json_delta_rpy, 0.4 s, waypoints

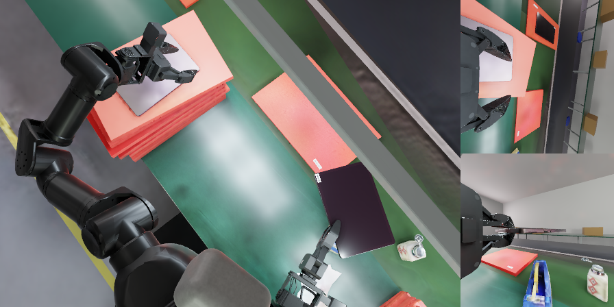R 441 -93 246, 94 34 -4, -4 -1 -100, 10. L 398 557 280, 73 -6 -68, 2 -99 10, 91. Camera 180 71 1395, 12 16 -98, 79 -61 0

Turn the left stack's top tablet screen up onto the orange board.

{"right": {"position": {"x": 0.1, "y": 0.0, "z": -0.8}, "grip": 0.00}, "left": {"position": {"x": -46.3, "y": 69.7, "z": -27.3}, "rotation": {"roll": -2.4, "pitch": 5.4, "yaw": -0.1}, "grip": 0.97}}
